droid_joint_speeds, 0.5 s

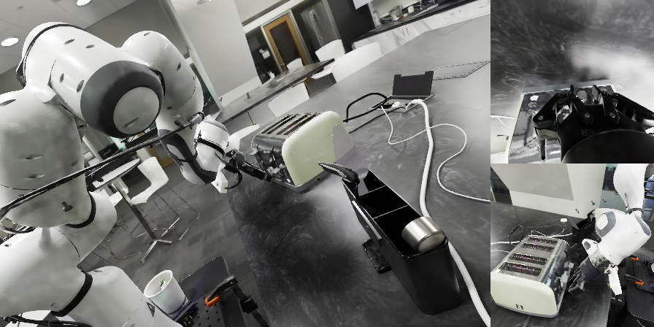R joints -39 48 74 -136 -110 134 107, 474 332 50, 52 14 -84, -8 99 11, 48. Camera 311 -536 407, 13 94 -30, 84 -27 -47

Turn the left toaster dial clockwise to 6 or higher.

[0.59, -0.07, -0.18, 0.25, 0.37, -0.66, -0.38, 0.45]
